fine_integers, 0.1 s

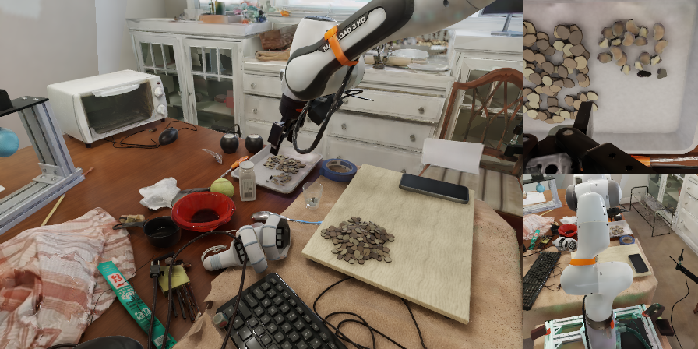R 752 -168 120, 25 -4 -97, 4 100 -3, 89. Camera 382 535 501, 46 -73 -51, -85 -53 0
75159,-16787,12024,496,28847,-569,8880

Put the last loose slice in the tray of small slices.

68879,-17034,15009,299,29178,-316,8865
